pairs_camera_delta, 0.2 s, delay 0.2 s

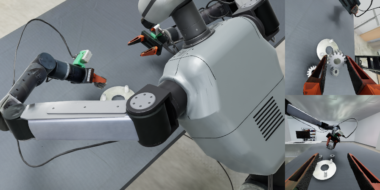R -20 -168 1556, -74 34 -58, -65 -58 49, 63. L -154 -46 1485, 70 19 69, 70 0 -71, 42. Camera 1218, 0 -65 -76

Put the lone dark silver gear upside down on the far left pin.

R: position x=+0 y=+0 z=+0 grip=+1 | L: position x=-10 y=+12 z=+2 rotation rx=-0.4 ry=-10.9 rz=+13.1 grip=-42
